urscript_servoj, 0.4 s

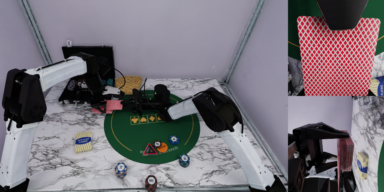R joints 39 144 92 53 -53 92, 386 87 115, -4 100 1, -1 1 -100, 16. L joints -26 126 115 -75 10 62, 386 178 99, -1 -17 -98, -100 -3 1, 62. Camera -160 -6 637, 76 0 -65, 0 -100 1
servoj([0.6848, 2.5162, 1.6057, 0.9237, -0.9315, 1.6020]) # right
rq_move(211) # right
servoj([-0.4619, 2.2076, 2.0141, -1.3164, 0.1732, 1.0777]) # left
rq_move(87) # left

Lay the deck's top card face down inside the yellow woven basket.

servoj([0.6848, 2.5162, 1.6057, 0.9257, -0.9315, 1.6020]) # right
rq_move(237) # right
rq_move(101) # left
